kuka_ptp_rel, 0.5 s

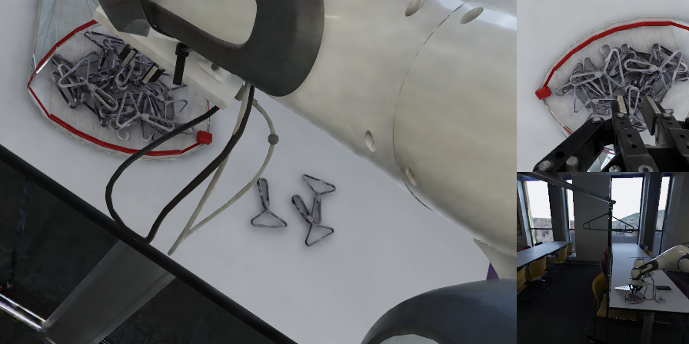R joints -8 48 0 -83 0 136 28, 736 -109 68, 8 -1 -100, 60 80 4, 22. Camera 302 210 696, 38 -52 -76, -22 -85 47

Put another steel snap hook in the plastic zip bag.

PTP_REL {A1 -6.09, A2 -4.49, A3 1.23, A4 -6.82, A5 -0.73, A6 0.28, A7 -15.55}
GRIP(31.0)
